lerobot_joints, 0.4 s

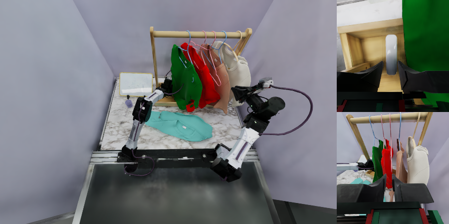R joints -39 49 64 -2 -62 13, 269 -322 434, 91 40 10, 40 -92 -2, 20. L joints -28 141 114 -17 -14 -13, 562 44 30, 73 -11 -68, -16 -99 -1, 48. Camera -165 44 952, 49 -1 -87, -2 -100 0
{"right_j1.pos": -39.2, "right_j2.pos": 48.6, "right_j3.pos": 64.0, "right_j4.pos": -1.7, "right_j5.pos": -62.0, "right_j6.pos": 13.0, "right_grip.pos": 22, "left_j1.pos": -28.1, "left_j2.pos": 140.6, "left_j3.pos": 113.5, "left_j4.pos": -17.0, "left_j5.pos": -13.9, "left_j6.pos": -13.1, "left_grip.pos": 54}

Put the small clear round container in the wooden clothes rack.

{"right_j1.pos": -39.2, "right_j2.pos": 48.6, "right_j3.pos": 64.0, "right_j4.pos": -1.7, "right_j5.pos": -62.0, "right_j6.pos": 13.0, "right_grip.pos": 23, "left_j1.pos": -28.2, "left_j2.pos": 139.9, "left_j3.pos": 113.5, "left_j4.pos": -16.6, "left_j5.pos": -13.9, "left_j6.pos": -13.3, "left_grip.pos": 54}
